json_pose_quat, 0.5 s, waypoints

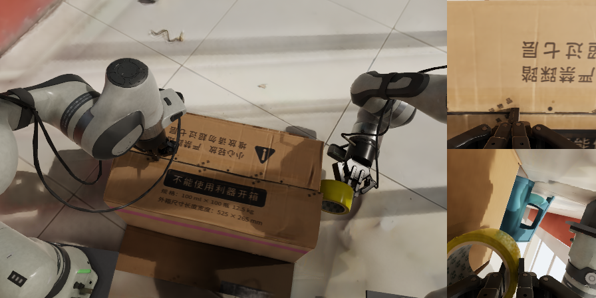R 293 -272 181, -97 26 -4, -23 -92 -31, 16. L 303 235 288, 0 1 -100, -7 -100 -1, 0. Camera -38 15 1151, 40 6 -91, 15 -99 0
{"right": {"position": [0.293, -0.272, 0.181], "rotation": [0.198, -0.719, -0.022, 0.665], "gripper": 0.016}, "left": {"position": [0.303, 0.235, 0.288], "rotation": [0.004, -0.999, 0.034, 0.001], "gripper": 0.000}}

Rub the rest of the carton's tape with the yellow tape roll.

{"right": {"position": [0.295, -0.266, 0.169], "rotation": [0.199, -0.718, -0.013, 0.667], "gripper": 0.000}, "left": {"position": [0.297, 0.237, 0.277], "rotation": [0.006, -0.999, 0.032, 0.008], "gripper": 0.001}}
